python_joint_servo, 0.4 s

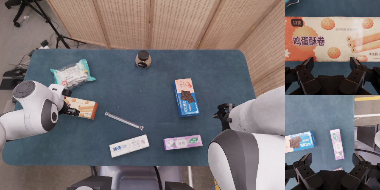R joints -1 -42 0 -153 -1 112 45, 332 -259 315, 1 -2 -100, -100 1 -1, 85. L joints 21 7 -2 -151 1 158 -21, 407 384 61, 0 0 -100, -11 -99 0, 75. Camera 245 -7 838, 35 2 -94, 7 -100 0
right.servo_j([-0.019, -0.727, 0.004, -2.662, -0.017, 1.952, 0.783])
right.gripper.move(0.085)
left.servo_j([0.371, 0.124, -0.043, -2.639, 0.018, 2.764, -0.371])
left.gripper.move(0.075)

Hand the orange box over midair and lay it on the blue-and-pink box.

left.servo_j([0.369, 0.175, -0.041, -2.627, 0.028, 2.801, -0.379])
